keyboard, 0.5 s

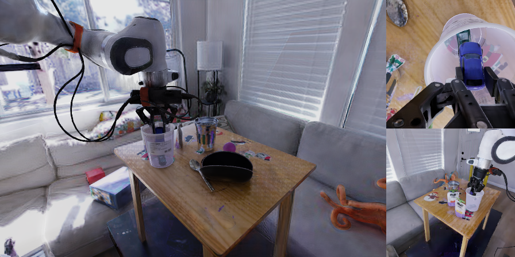R -125 273 643, -2 98 17, -100 0 -8, 33. Camera 400, -1 39 92, 100 2 0

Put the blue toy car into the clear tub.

> f11 w1 x32
